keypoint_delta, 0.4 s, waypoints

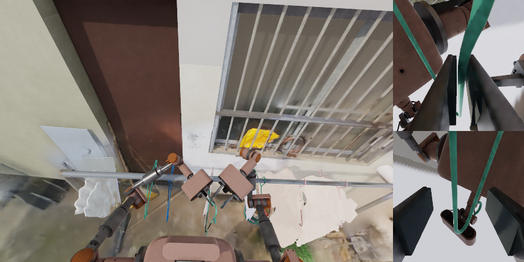R 120 707 283, -71 17 -68, 69 33 -64, 47. L 102 776 301, 59 -7 -80, 75 -32 58, 7. Camera 2470, 3 71 71, 100 -4 0

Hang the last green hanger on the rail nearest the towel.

R502498502503502497496499503 L425562552503579510515585525
